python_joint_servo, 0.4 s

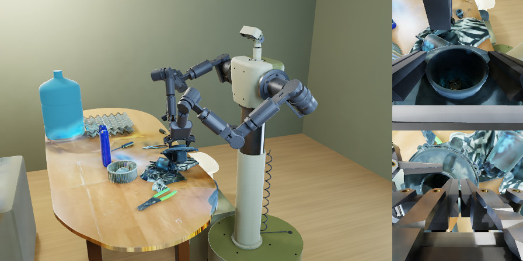R joints -22 94 46 -65 60 92 63, 470 40 211, 9 48 -87, -18 -86 -49, 2. L joints -134 -104 105 -85 -44 114 54, 460 90 186, -11 -63 -77, -98 17 0, 73. Camera 944 1678 871, -32 -88 -34, -94 34 0
right.servo_j([-0.376, 1.649, 0.809, -1.126, 1.039, 1.612, 1.104])
right.gripper.move(0.002)
left.servo_j([-2.342, -1.823, 1.829, -1.478, -0.771, 1.994, 0.950])
left.gripper.move(0.073)

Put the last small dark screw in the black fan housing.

right.servo_j([-0.355, 1.745, 0.812, -1.063, 1.002, 1.595, 1.108])
right.gripper.move(0.000)
left.servo_j([-2.340, -1.818, 1.827, -1.478, -0.772, 1.994, 0.953])
left.gripper.move(0.032)
